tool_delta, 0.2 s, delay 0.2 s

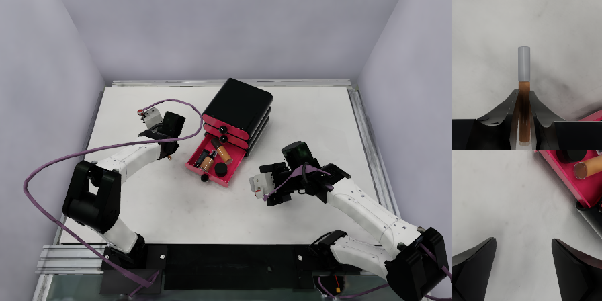R 123 825 365, -64 74 19, -19 -39 90, 60. L -239 863 528, -38 72 58, 83 -2 56, 12. Camera 959, -1 86 51, 100 2 0

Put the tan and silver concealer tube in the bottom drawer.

R500500500500500500501 L485551478459500528488
